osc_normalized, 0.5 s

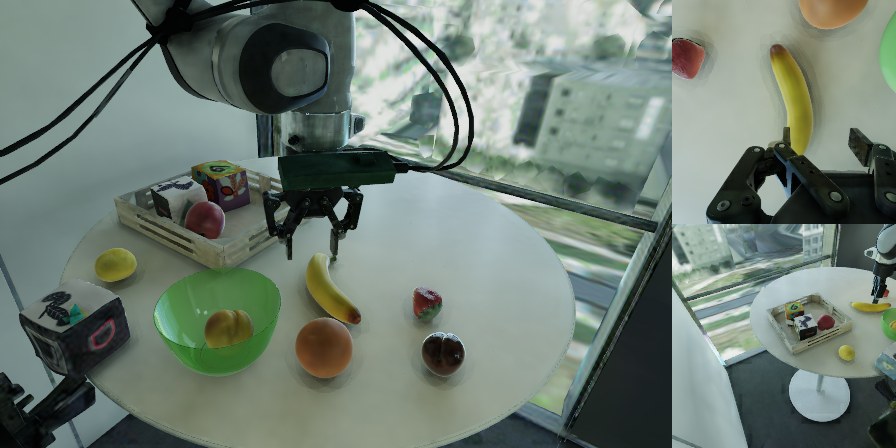R 576 -93 85, -2 -1 -100, -75 66 1, 65. Camera 153 -404 430, 73 47 -49, 56 -83 4

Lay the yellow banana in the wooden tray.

[0.005, -0.033, -0.071, -0.001, 0.004, 0.015, -0.48]
